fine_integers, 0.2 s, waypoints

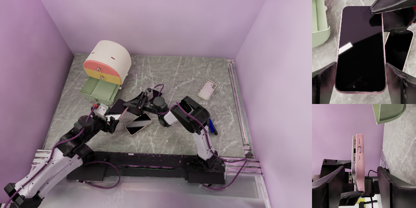R 267 118 131, 30 95 -2, -2 -2 -100, 54. L 192 188 146, 82 -43 -38, -47 -88 0, 75. Camera -162 -49 974, 47 1 -88, 4 -100 1
26742,11793,13067,-15792,2573,-2273,5390,19167,18813,14586,23397,-5804,15593,7504

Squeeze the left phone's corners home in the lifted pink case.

26747,11740,13146,-15821,2574,-2308,1128,19163,18806,14531,23303,-5838,15602,5708
